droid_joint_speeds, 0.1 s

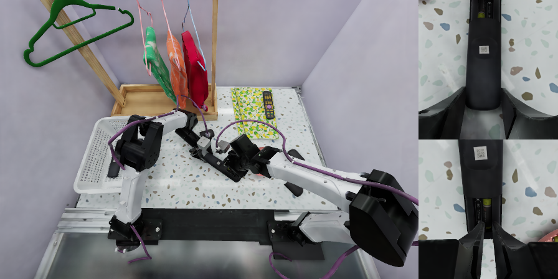R joints 41 92 51 -26 -6 -13, 231 -87 39, 22 34 -92, 82 -58 -2, 10. L joints -23 137 96 -71 62 112, 303 31 19, -51 -74 -44, -83 55 2, 46. Camera 29 26 703, 47 0 -88, 1 -100 0

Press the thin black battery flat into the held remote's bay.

[-0.02, 0.00, 0.17, -0.14, -0.05, 0.00, 0.69, 0.00, 0.00, 0.00, 0.00, 0.00, 0.00, 1.00]
